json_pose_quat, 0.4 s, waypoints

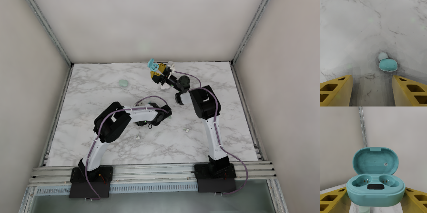R 521 -11 191, 49 82 29, 87 -47 -11, 58. L 319 84 15, 49 51 -70, 66 -74 -8, 46. Camera -147 -17 938, 50 -2 -87, -3 -100 1
{"right": {"position": [0.521, -0.011, 0.191], "rotation": [0.439, -0.533, -0.265, -0.673], "gripper": 0.058}, "left": {"position": [0.319, 0.084, 0.015], "rotation": [0.170, -0.867, -0.314, -0.347], "gripper": 0.046}}

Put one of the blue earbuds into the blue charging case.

{"right": {"rotation": [0.440, -0.533, -0.267, -0.672], "gripper": 0.017}, "left": {"position": [0.339, 0.079, 0.017], "rotation": [0.132, -0.871, -0.312, -0.355], "gripper": 0.035}}
